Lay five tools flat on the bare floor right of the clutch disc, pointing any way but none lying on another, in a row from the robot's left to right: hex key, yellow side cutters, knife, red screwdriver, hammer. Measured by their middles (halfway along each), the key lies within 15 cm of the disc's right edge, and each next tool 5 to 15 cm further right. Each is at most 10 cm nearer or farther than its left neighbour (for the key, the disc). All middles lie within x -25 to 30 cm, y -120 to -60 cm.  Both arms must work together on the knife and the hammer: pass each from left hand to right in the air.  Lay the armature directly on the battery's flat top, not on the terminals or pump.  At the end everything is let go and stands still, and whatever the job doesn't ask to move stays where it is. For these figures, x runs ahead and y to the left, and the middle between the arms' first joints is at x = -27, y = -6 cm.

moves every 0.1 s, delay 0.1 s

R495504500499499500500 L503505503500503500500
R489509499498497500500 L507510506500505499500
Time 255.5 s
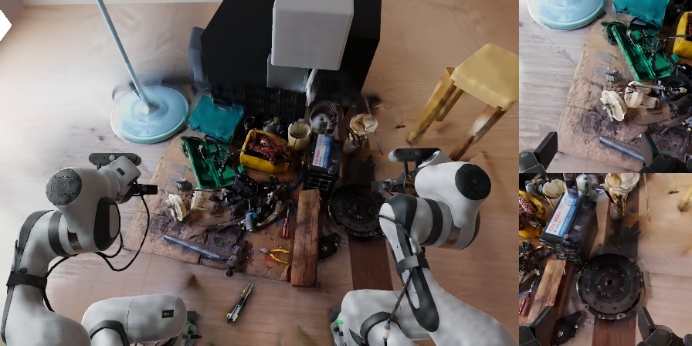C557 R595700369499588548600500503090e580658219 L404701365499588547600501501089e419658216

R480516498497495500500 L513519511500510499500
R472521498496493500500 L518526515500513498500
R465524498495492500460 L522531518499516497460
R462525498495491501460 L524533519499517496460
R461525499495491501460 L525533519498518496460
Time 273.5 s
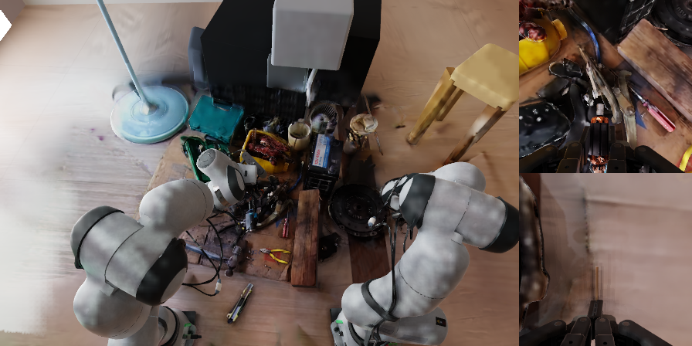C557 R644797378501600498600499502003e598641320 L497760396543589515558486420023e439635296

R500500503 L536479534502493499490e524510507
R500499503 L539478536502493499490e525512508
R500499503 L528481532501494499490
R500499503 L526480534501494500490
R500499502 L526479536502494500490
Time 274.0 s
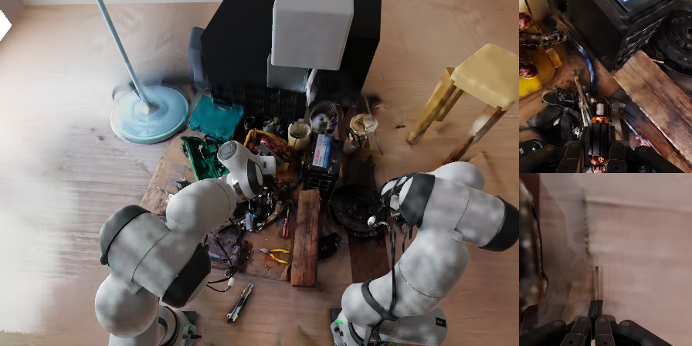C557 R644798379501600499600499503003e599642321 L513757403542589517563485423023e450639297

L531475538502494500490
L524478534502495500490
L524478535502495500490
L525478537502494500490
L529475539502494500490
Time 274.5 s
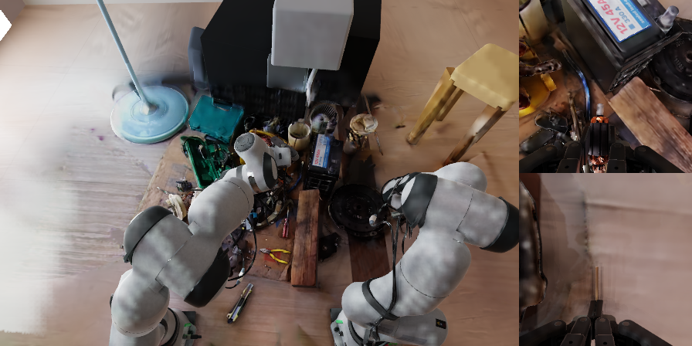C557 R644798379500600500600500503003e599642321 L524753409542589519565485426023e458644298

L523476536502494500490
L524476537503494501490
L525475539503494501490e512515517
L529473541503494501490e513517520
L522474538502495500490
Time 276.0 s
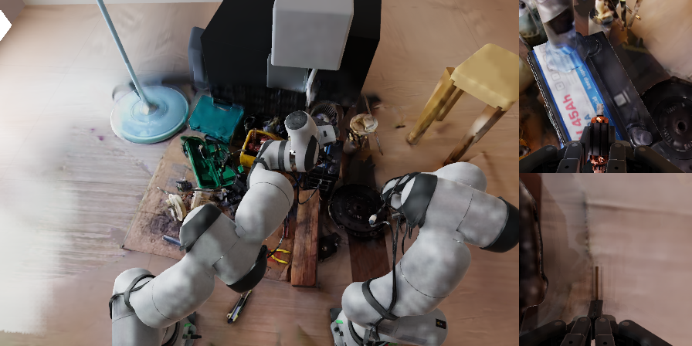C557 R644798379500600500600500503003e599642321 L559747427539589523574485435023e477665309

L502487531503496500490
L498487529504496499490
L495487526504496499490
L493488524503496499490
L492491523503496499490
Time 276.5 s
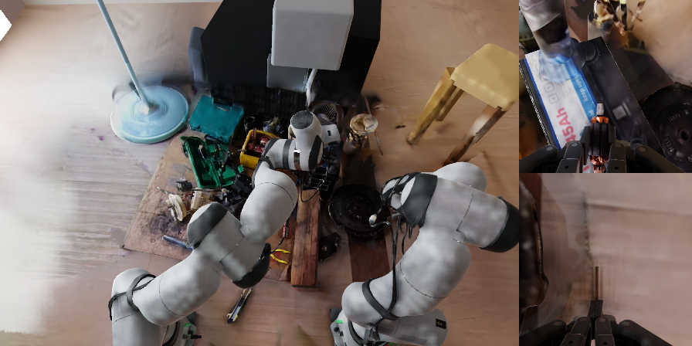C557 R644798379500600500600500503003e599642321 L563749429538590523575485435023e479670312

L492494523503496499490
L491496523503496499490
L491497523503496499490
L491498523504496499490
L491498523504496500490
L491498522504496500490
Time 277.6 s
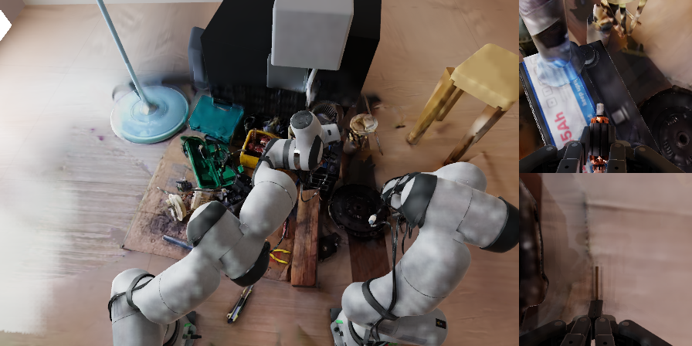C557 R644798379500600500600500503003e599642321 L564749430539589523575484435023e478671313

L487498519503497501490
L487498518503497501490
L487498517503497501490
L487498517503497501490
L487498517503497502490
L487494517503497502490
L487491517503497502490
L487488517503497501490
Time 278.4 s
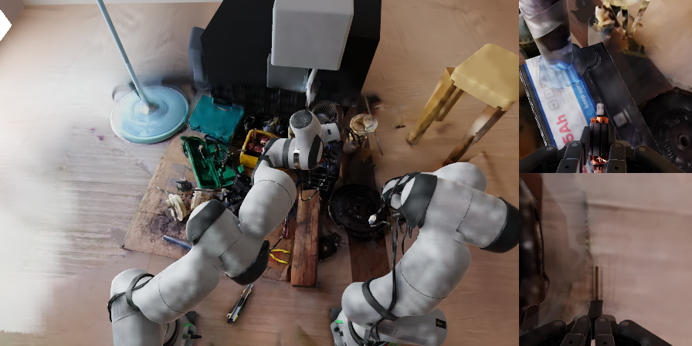C557 R644797379500600500600500503003e599642320 L564749431540589524575484436023e478671314

L487486517503497501490
L487486517503497501490
L487486516503497501490
L488486516503497501490
L488486516503498501490
L488486516503498501490
L488486516503498501490
L490486514503498500490
L495486510
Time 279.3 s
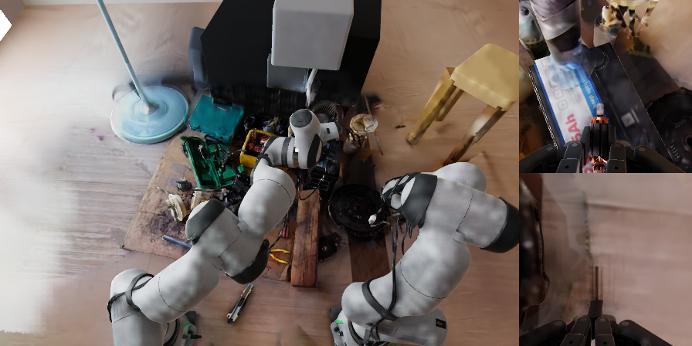C557 R644797379500600500600500503003e599642320 L561749433537589525576486437023e478671315

L501488504
L504492499
L504497496
L503501496
L502503496
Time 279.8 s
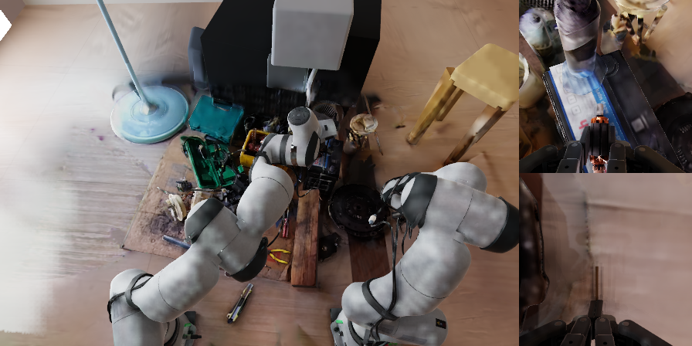C557 R644797379500600500600500503003e599642320 L560748436537589527577487437023e477671315

L502504496
L502504496
L501505497
L501504497
L501503497
L501503498
L501503498
L501502498
L501501498
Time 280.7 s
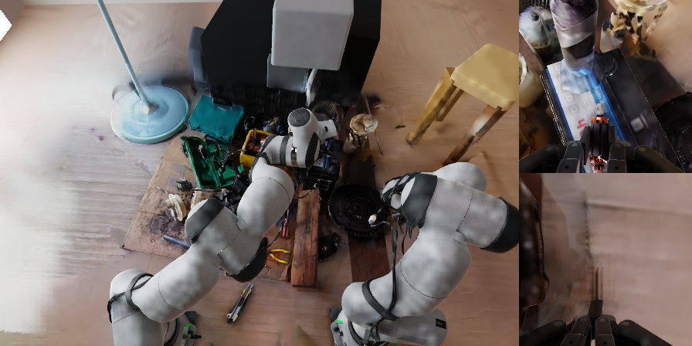C557 R644797379500600500600500503003e599642320 L560749435537589527577487437023e477671315

L501500498
L501499498
L501499498
L501499498
L501499498
L501499498
L501499498
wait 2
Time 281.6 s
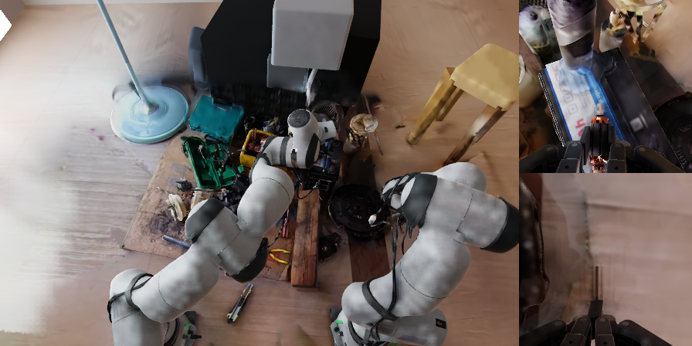C557 R644797379500600500600500503003e599642320 L560749435538588527577487437023e477671315

hold
hold
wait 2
R500500500500501500518 L499498500500500500517
R500500500500501500518 L499499500500500500517
R500500500500500500517 L499499500500500500517
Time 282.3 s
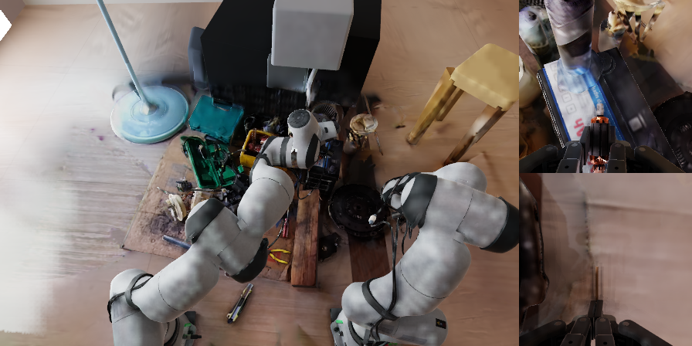C557 R644797379500600500600500503010e599642320 L561749435538588527576486437027e477671315

L499500500499500501508
L499502500
L499503500
L499504500
L499504500
L499503500
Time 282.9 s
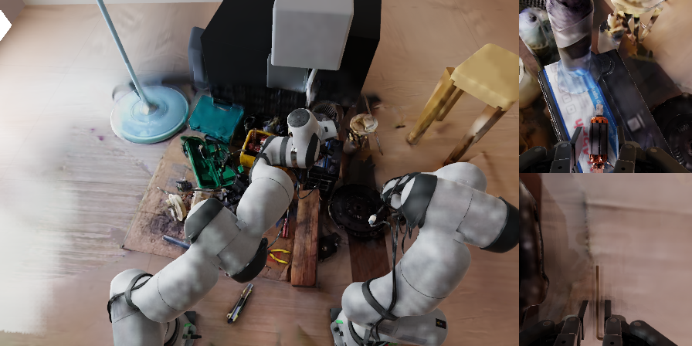C557 R644797379500600500600500502021e599642320 L561748435539588527576486437039e477670315

L499502501
L499501502
L499501503
L500501503
R500493500 L500494502
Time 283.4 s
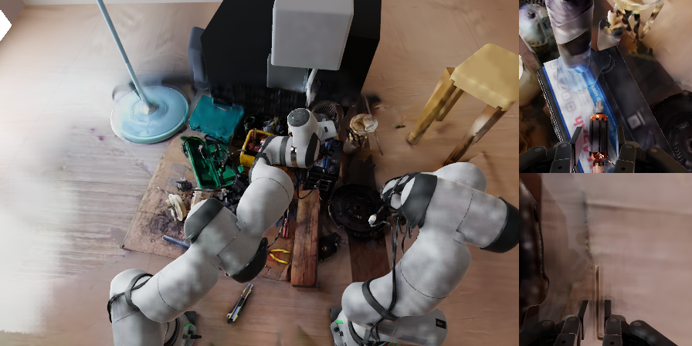C557 R644797379500600500600500502021e599642320 L560749434538589526576486437039e477670315

R500487500 L501487502
R497475499 L498477499
R494465497500498500500 L495468496500501500500
R486461495499496499500 L487468487499504501500
R479460492499495499500 L479471479498507501500
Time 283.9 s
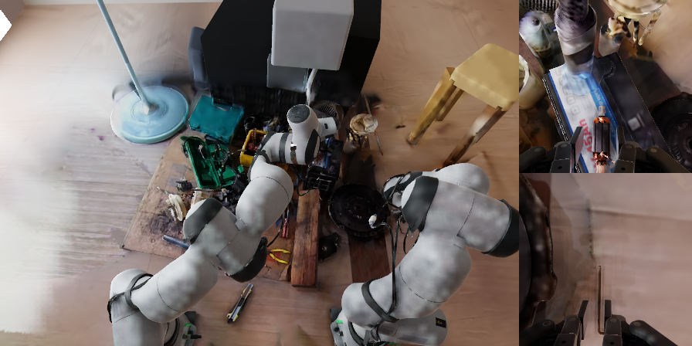C557 R643792380499600500600501504021e598639317 L560744435538589527576487436039e476669315

R471466489499494499535 L471481472497509501500
R467471488500492499535 L466491467496511501500
R465478486500491499533 L463499463496512501500
R464482486499491499519 L463504461496512502500
R463484486499491499506 L464506460496512502500
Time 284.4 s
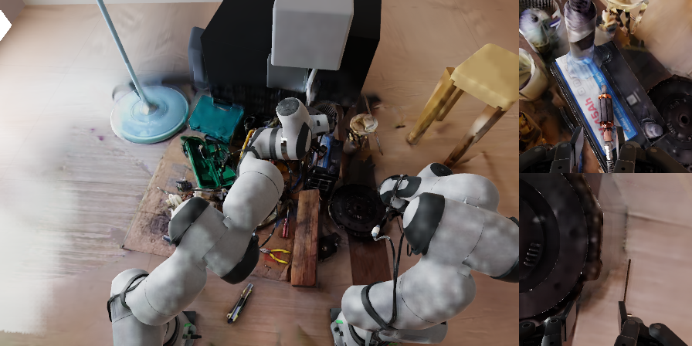C557 R633782377499600501599501513053e593633303 L551739430539590520569486429039e471660311

R463484488499491499500 L465506459496513501500e468465487
R463484489500490499500 L466505460497513501500e467466488
R463484489500490498500 L467505459497513501500
R464484489500490498500 L469503460497513500500
R463484489500490498500 L469503460497513500500
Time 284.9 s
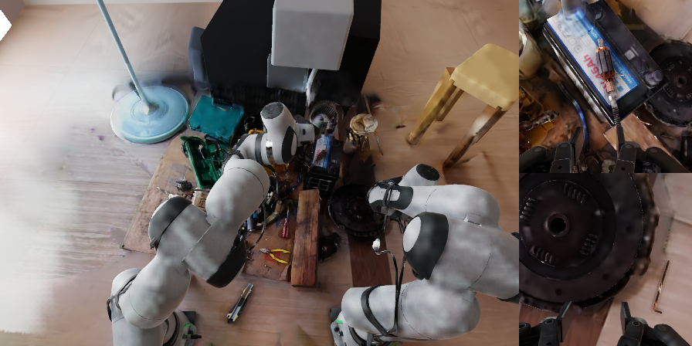C557 R618778373498600500597502526056e589631293 L538743420538592512560485422039e464651308

R464484490500490498500 L470503460497514500500
R464483490500490498500 L470503460497514500500
R464484490500490498500 L470503460497514500500
R465484490500490498500 L470502460497514500500
R465485490500490497500 L470502460497514500500
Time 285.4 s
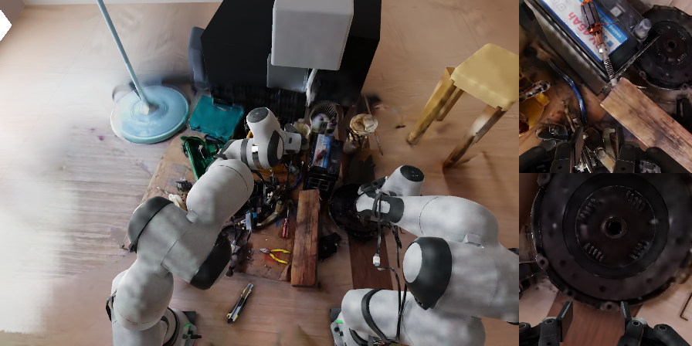C557 R603774369498600500592502539056e586630283 L527746410537593503550483415039e456645305

R465486491500490497500 L470502460497513500500
R464487491501490497500 L469501461498513500500
R464488491501490497500 L469501462498513500500
R464488491501490498500 L468501462498514500500
R464489491501491498500 L469501462498514500500
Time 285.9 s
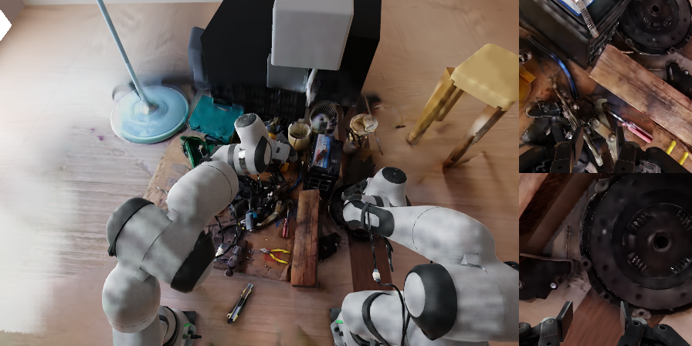C557 R589771366498600499586502551056e585630274 L516749400534594495539481410039e449640302

R463489492501491498500 L469501462498514500500
R462490492501491499500 L469501463498514500500
R461491492501491499500 L470501463498514500500
R460492492501491499500 L470501463499513500500
R460493492501491499500 L470501463499513500500
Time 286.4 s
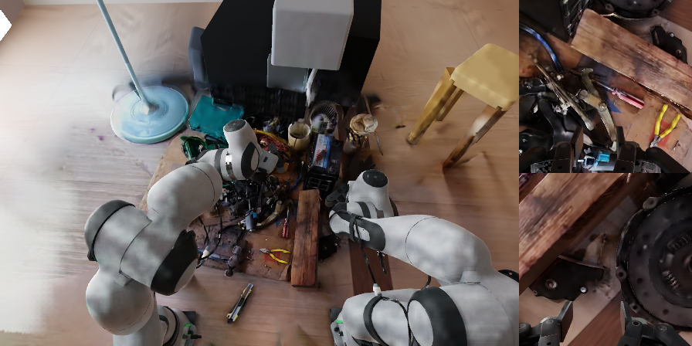C557 R575769362500600500578500563056e585630269 L504753390530595488527479406039e441636300

R459494492500491500500 L470501462499514500500
R459494492500492500500 L471500462499514500500
R459495493500492500500 L471500463499514500500
R459496493501491500500 L472500463499514499500
R459497493501491500500 L472500464499514499500
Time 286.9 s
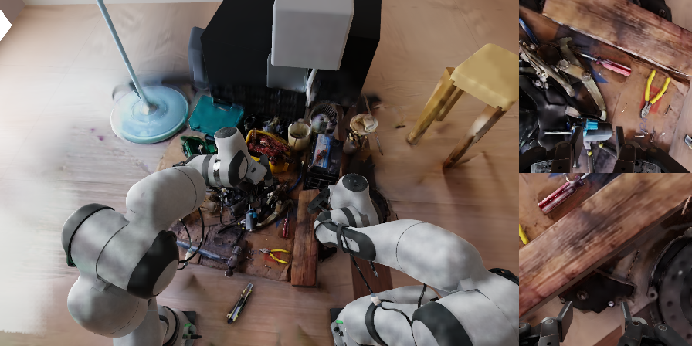C557 R559769357500600499568501574056e585631267 L491756379524595481514478404039e432633297

R459498493501491500500 L472500464499514499500
R459499494501491500500 L472500464499514499500
R458501495501491500500 L472500465500513499500
R457502497501492500500 L472500465500513499500
R456504498501492500500 L472499466500513499500
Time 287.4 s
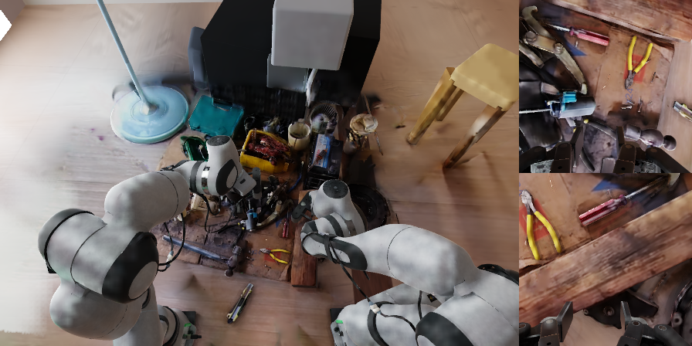C557 R547769353500600500558500582056e585631267 L481759370518596476503475403039e424632295

R454506499500491500500 L472499466500514498500
R453507500500491500500 L472499467500514498500e463497481
R452509501499491500500 L472500467500514498500e463497480
R451509501499491500500 L472500467501514499500
R450510500499492500500 L473500468501514499500
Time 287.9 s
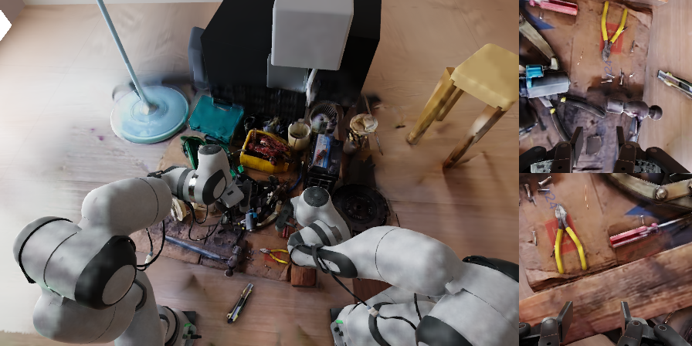C557 R534770349500600501546499589056e583630270 L469762360511595472491473404039e416631291

R449511499499492500500 L475499467502514499500
R449512499499492501500 L475499467502514499500
R450516498499491501500 L475500468502514499500
R451519499498492501500 L475501468502514499500
R460527500498494500500 L476505470502513499500
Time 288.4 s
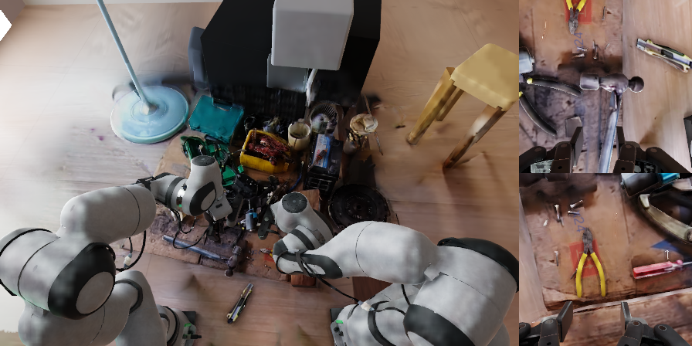C557 R518773346500600501533499594056e577630279 L457766350503595469478471407039e407631287

R467535502498496500500 L477509471502513499500
R477541504 L484517477503511498500
R484544505 L490523483503509497500
R488535506 L498518491504506497500
R490529507 L500520496504505497500
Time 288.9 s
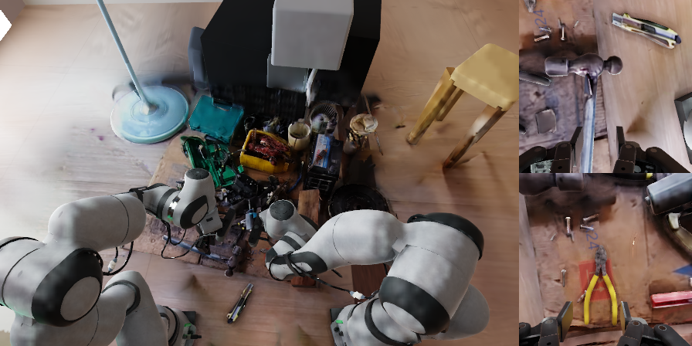C557 R512783344500600500530500596056e570631289 L450772342500595468471469409039e404631284

R491522509 L501521501504504498500
R492518510 L501523503503504499500
R494514511 L503520502502504499500
R494512510 L505518501502503499500
R494511510 L508516501502503498500
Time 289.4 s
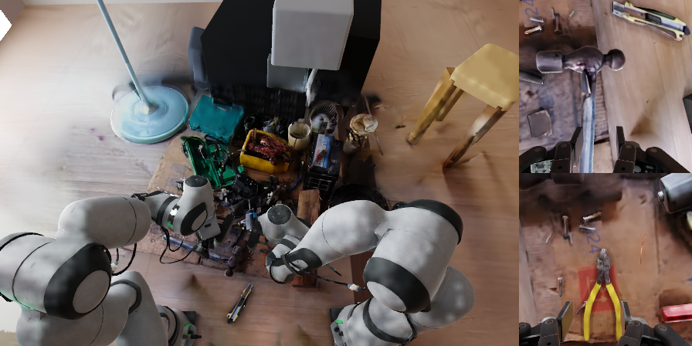C557 R511789343501600499529501596056e566633296 L448778341499595469469471409039e407631287

R494510510 L509514501502503498500
R494510509 L509514500502503497500
R494510509 L508511500501503497500
R494509509 L508511499501503497500
R494507509 L507512500502502498500
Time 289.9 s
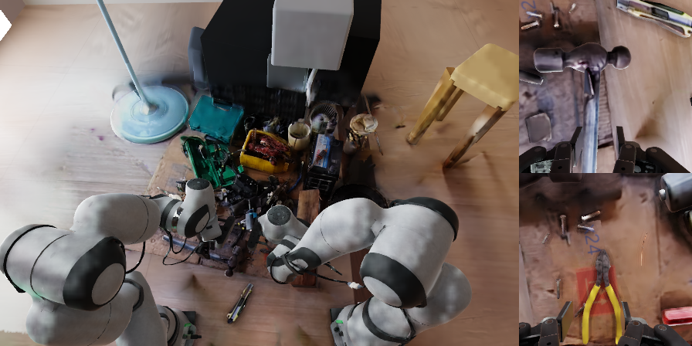C557 R511791343501600499529500596056e565633298 L448782341499595469469470410039e412631290

R494506509 L508509500502502498500
R494506509 L508507500502502498500
R495506508 L508505499502503497500
R496505505 L508503500502503497500
R498503502 L508503500502503497500
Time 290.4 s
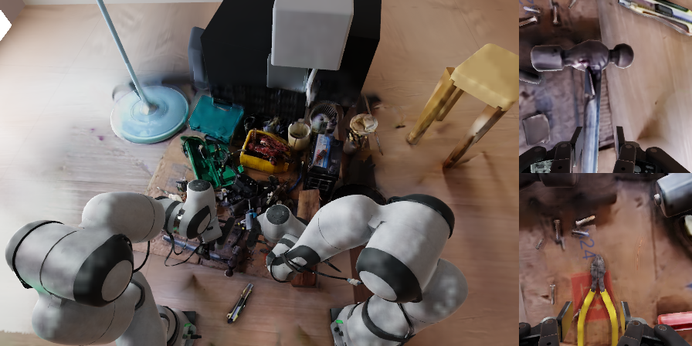C557 R510792345500600500530500595056e564634300 L448784341498595469469470410039e415631291

R498501500 L508502500502502497500
R499499499 L507502499501502497500
R500497498 L505502498
R500497498 L503501499
R501497499
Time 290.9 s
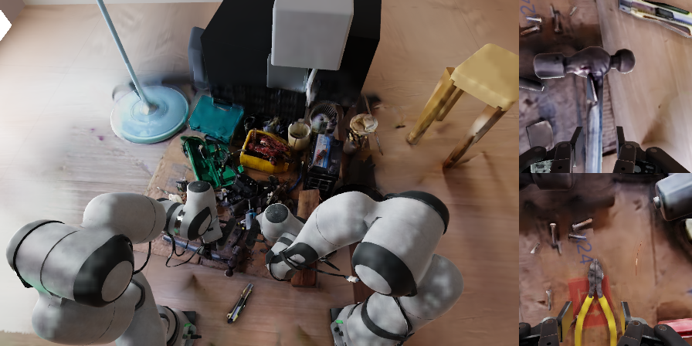C557 R510793346500600499530501595056e563635303 L450784341500596471467473410039e415631291

R502497499
R502497500
R502497500
R502497500
R502497500
R502497499
R502498499
R502499498
R503499498
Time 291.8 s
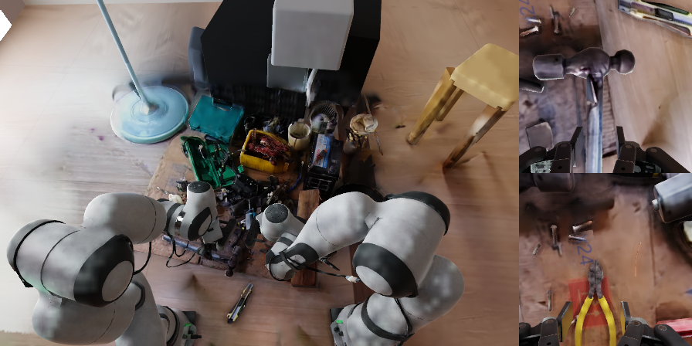C557 R509793346500600500530500595056e563635302 L450785341501596471466473410039e415631291

R502500498
hold
hold
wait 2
R499505500 L500504500
R499509500 L500508500
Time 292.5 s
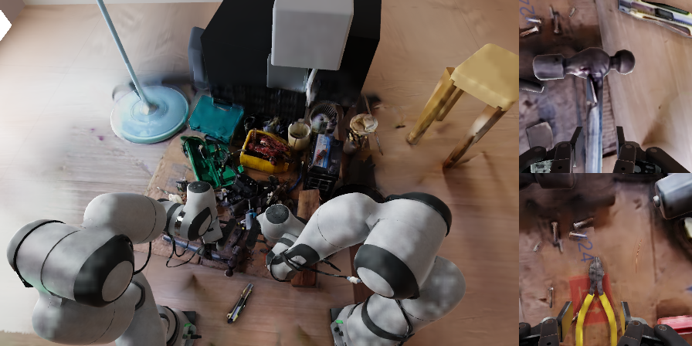C557 R510793346500600500530500595056e564634302 L451785341501596471466473410039e415631292

R499512500 L499513500
R498514500 L499516499
R497514501 L498514499
R497513501 L498513499
R497512502 L498511499500499502500
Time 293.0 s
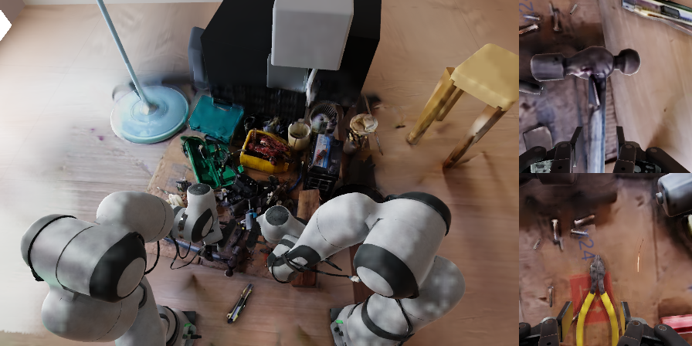C557 R510793345501600500530499596056e563635302 L451788341501596471466473410039e420631294

R497511502 L499510500
R496511502 L500507500
R496510502 L500507500
R497510502 L500507500
R496508501 L500506500
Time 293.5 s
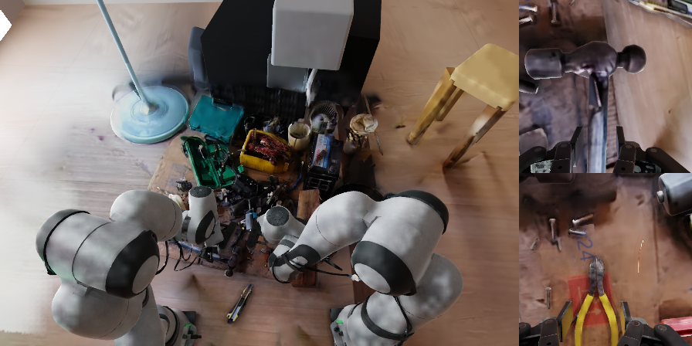C557 R511795345500600500530500595056e563635303 L450792341501596471468472409039e425632296

R495504501 L500504500
R495501501 L501502500
R496498501
R499497501
R501497500
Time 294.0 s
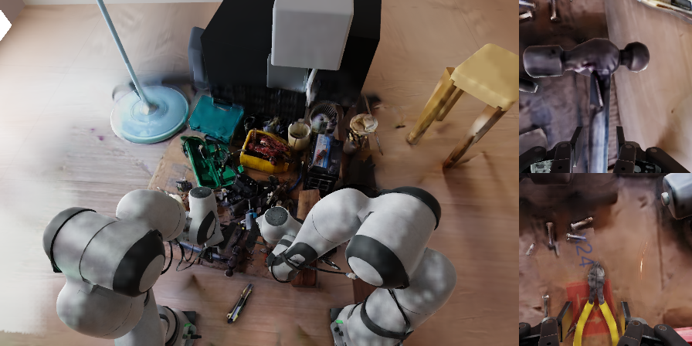C557 R509797346500600499530501595056e561637306 L450793341500596471468472410039e427633297

R502498500
R503498500
R503498499500499500460
R502498499500499500460
R502498499500499500460
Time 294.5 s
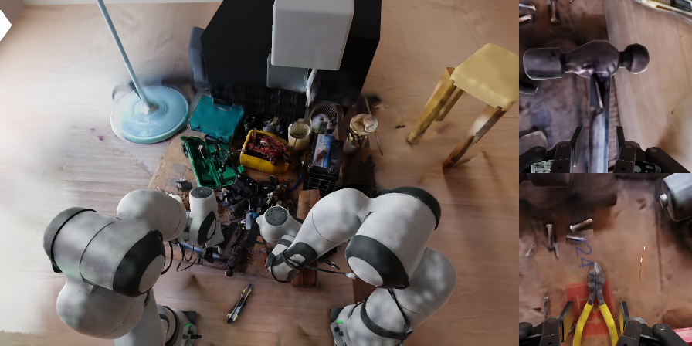C557 R509797346500600500530500595038e561637306 L450793341500596471467472410039e427633297

R503496499500499500463
R503496499500499499463
R503496499500499499463
R503496499
R503496499
R503496499
R503496499
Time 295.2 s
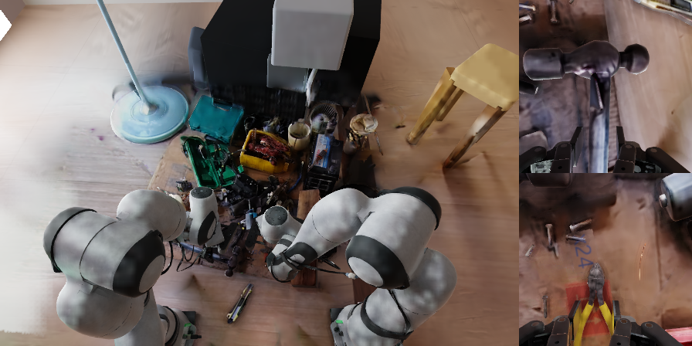C557 R509797346500600500530500595037e561636306 L450793341500596471467472410039e427633297

R502496499
R501496500
R501497500 L500500500500500500460
R500498499 L500500500500500500460
R501499498 L499500500500500500462
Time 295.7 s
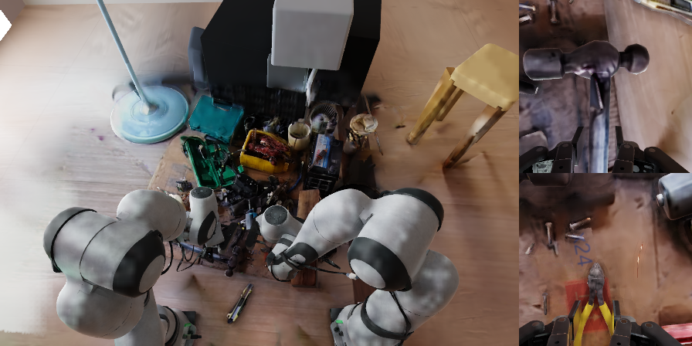C557 R510796346501600500530500595037e562636305 L451793341500596471467472410029e427633297

R501500498 L499500500500500500479
L499500500500500500478
L499500500500500500478
hold
hold
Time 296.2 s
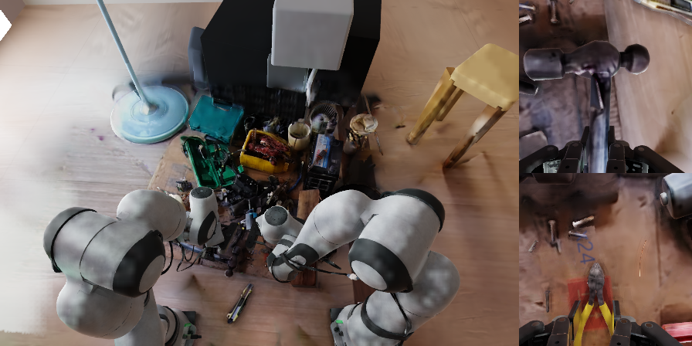C557 R510796346501600500529500596037e562636304 L451793341500596471467472410021e427633297

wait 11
R497495501
R496489503
R495480504
R495473506
R496466506
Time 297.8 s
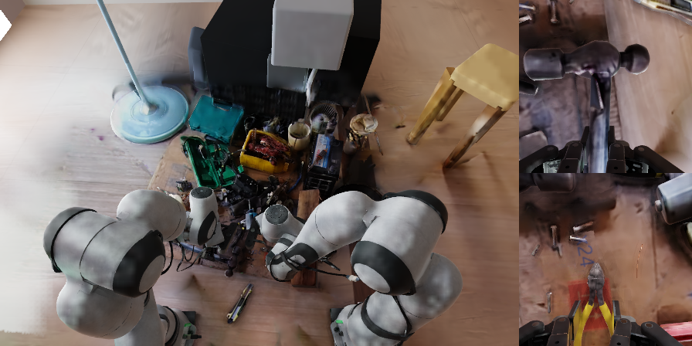C557 R509793346499600500529500596037e563635302 L451793341500596471467472410021e427633297

R496462506
R504462506500502499490
R511464506500503499490
R523471506500506499490
R532477506499507499490
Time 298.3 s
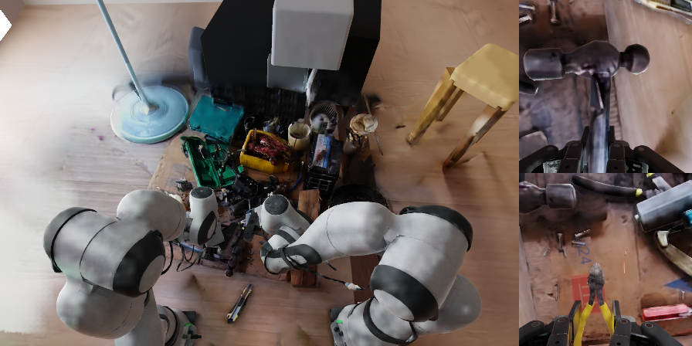C557 R509781349499600501531500595037e569631292 L451793341500596471467472410021e427633297

R540484505499508499490
R543488505499509499490
R544490505499510500490 L499494500
R543490504499510500490 L499488500
R542490504499509500490 L500479500
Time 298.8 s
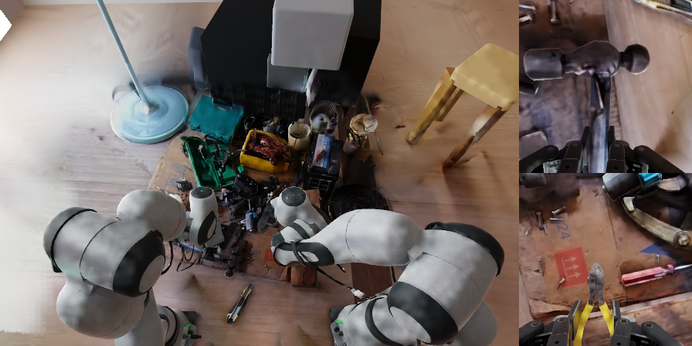C557 R522775352500600501541499591037e575630283 L450793341500596471467472410021e427632297

R541490504499509500490 L502470499
R541489504499509500490 L507459497499499497490
R541489504499509500490 L511451496499498495490
R541489504499510500490 L520448498499498494490
R541490504499510500490 L526447499500497494490
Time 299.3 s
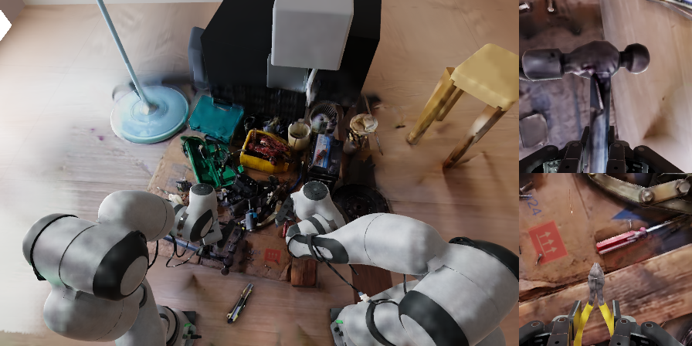C557 R537773356500600500551500586037e580630277 L447787342495596471468471410021e419631294

R541490504500509500490 L535454502500497495490
R541490504500509499490 L541460505500498496490
R542490505500509499490 L544468509500498498490
R543490505499508499490 L548473509499497499490
R544491506499508498490 L552477509499497499490
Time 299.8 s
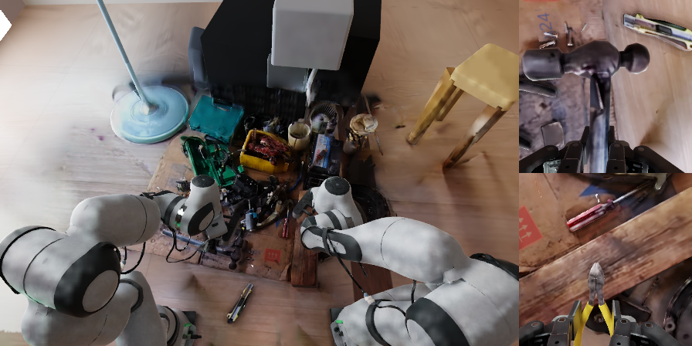C557 R551770358499600500562500579037e583630271 L456777344501596472470474408021e411631288

R545492506499508498490 L553480509498497500490
R545494506500508498490 L553483510498497500490
R545494506500508498490 L552485510498497501490
R545495506499508498490 L552485511498497501490
R545495505499508498490 L553484510498497501490
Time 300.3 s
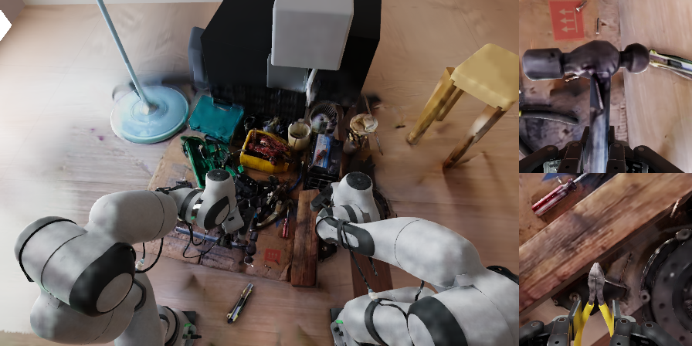C557 R565769361499600501570501571037e584631268 L470774347503596473473475407021e418631291

R545496506499508498490 L554483510498497501490
R546496506499508498490 L555483510498496500490
R546497507499508498490 L555482509498496500490
R546497509499509498490 L555482509498496500490
R546498510499509498490 L555482508497497500490
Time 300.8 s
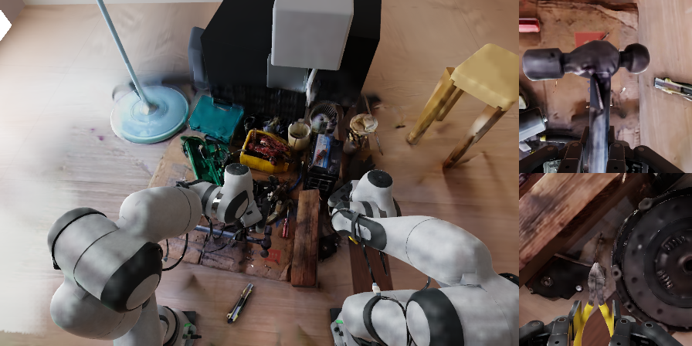C557 R580768363499600501578500562037e584631268 L484773352503596473477475406021e429632294

R546500511499508498490 L556481507497497499490
R546503512498508498490 L556481507497497499490
R547506513497508498490 L556481507498497499490
R548508514497508498490 L556481507498496499490
R549511514497508498490 L557480506498496499490
